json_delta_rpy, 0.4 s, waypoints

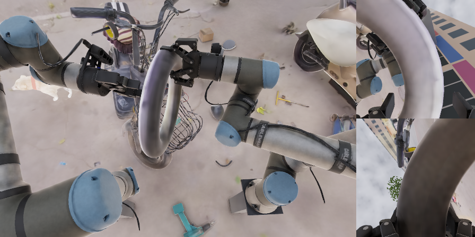R 323 39 1057, 28 96 -4, -35 6 -94, 68. L 210 88 1058, -27 -96 0, -37 10 92, 88. Camera -113 4 1463, 50 0 -87, -4 -100 -2

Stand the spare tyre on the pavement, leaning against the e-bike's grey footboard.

{"right": {"position": {"x": -0.1, "y": 0.1, "z": 0.1}, "rotation": {"roll": -0.1, "pitch": 0.1, "yaw": 0.0}, "grip": 0.34}, "left": {"position": {"x": -9.8, "y": -34.1, "z": -0.3}, "rotation": {"roll": -1.1, "pitch": 0.3, "yaw": -0.3}}}
